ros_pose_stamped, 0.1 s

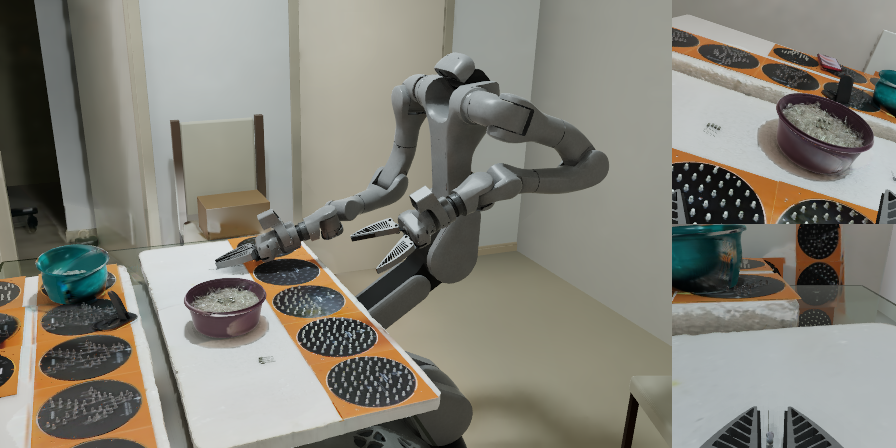R 651 -137 60, 93 -16 -32, -17 -98 0, 15. L 364 264 204, 93 0 -37, 12 -95 29, 119. Camera 977 1675 840, -33 -88 -34, -94 35 0
right_pose: {position: {x: 0.6510, y: -0.1366, z: 0.0600}, orientation: {x: 0.809, y: -0.071, z: 0.582, w: 0.051}}
right_gripper: {position: 0.0149}
left_pose: {position: {x: 0.3645, y: 0.2643, z: 0.2045}, orientation: {x: 0.818, y: 0.130, z: 0.553, w: 0.088}}
left_gripper: {position: 0.1192}

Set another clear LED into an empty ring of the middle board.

right_pose: {position: {x: 0.6527, y: -0.1350, z: 0.0557}, orientation: {x: 0.809, y: -0.069, z: 0.582, w: 0.047}}
right_gripper: {position: 0.0156}
